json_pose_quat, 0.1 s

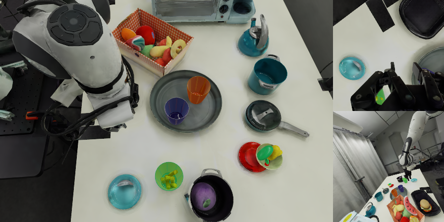R 470 -199 146, 3 6 -100, 54 84 7, 43. Camera 559 -465 692, 4 45 -89, 100 -9 0
{"arm": {"position": [0.470, -0.199, 0.146], "rotation": [0.006, 0.281, 0.959, 0.034], "gripper": 0.043}}

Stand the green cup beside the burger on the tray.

{"arm": {"position": [0.487, -0.235, 0.144], "rotation": [0.011, 0.272, 0.961, 0.049], "gripper": 0.044}}
